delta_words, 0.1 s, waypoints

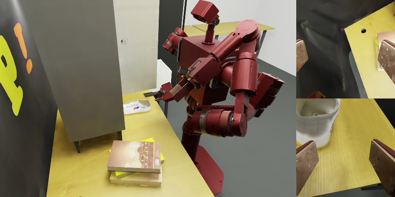R 62 822 1227, -87 49 11, -12 -41 90, 53. L 88 322 495, -72 65 -26, 1 38 92, 74. Camera 912, 0 56 83, 100 0 0

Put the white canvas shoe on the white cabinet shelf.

R left 15 up 6 near 11 tipnear 6 cw 7 tipleft 3 close 1 L right 0 tipaway 0
